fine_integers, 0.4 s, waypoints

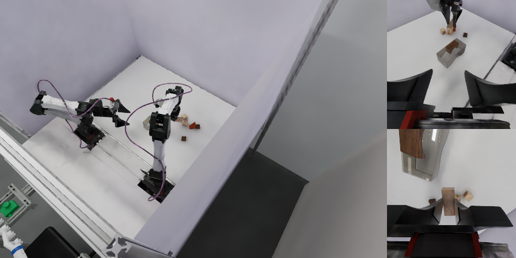R 371 -121 107, -11 32 -94, 93 37 2, 30. L 180 89 156, 65 -71 -26, -73 -68 1, 90. Camera -210 -711 1301, 42 31 -85, 59 -81 0
37057,-12123,10718,-15902,-23664,-3013,3003,17984,8859,15643,19900,-8624,15114,8990

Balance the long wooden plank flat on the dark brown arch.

29184,-3976,17779,-19265,-21167,-3135,2375,17987,8855,15660,19897,-8610,15117,9077
